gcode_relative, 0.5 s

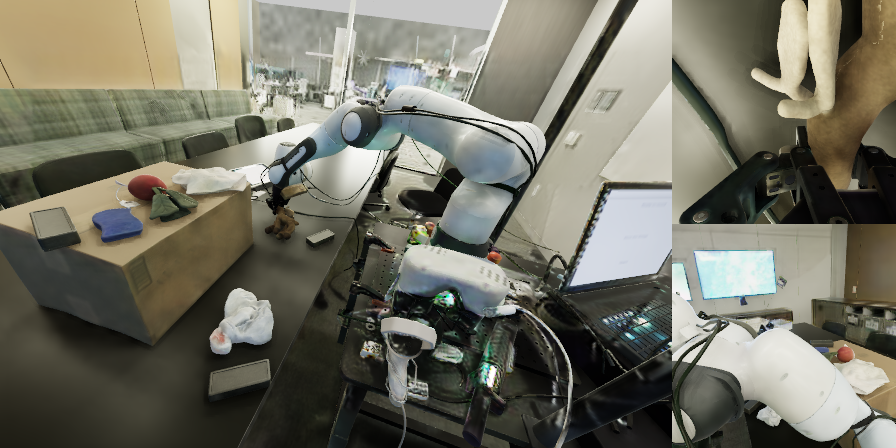R 684 -359 29, 15 -7 -99, 40 92 0, 29. Camera 195 564 627, 17 -84 -52, -95 -29 15

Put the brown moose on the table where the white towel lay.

G91 G1 X0.0 Y0.3 Z0.3 A-0.2 B0.0 C0.1 S0.3
